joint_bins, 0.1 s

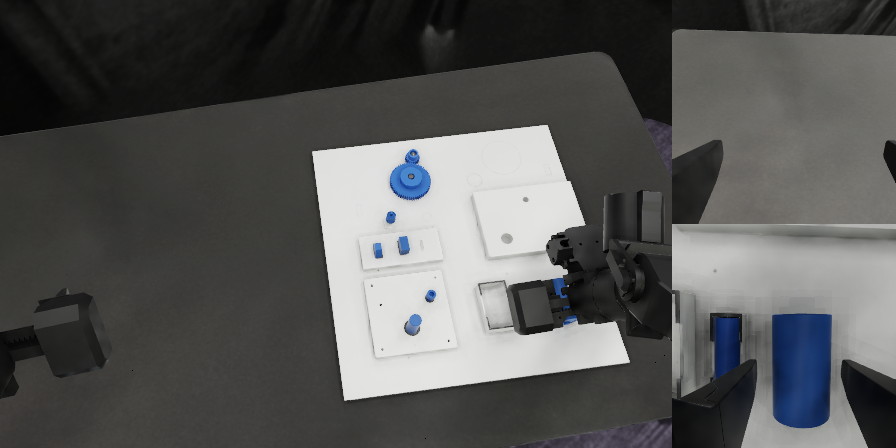R joints -19 92 54 -38 -3 -15, 301 -344 36, 24 -3 -97, -6 -100 1, 47. L joints 0 71 74 -45 -1 0, 354 253 273, 74 2 -67, 1 -100 -2, 86. Camera 152 -6 757, 41 -8 -91, -22 -98 -1

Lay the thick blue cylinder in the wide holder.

128 128 128 128 128 128 61 128 128 128 128 128 128 255
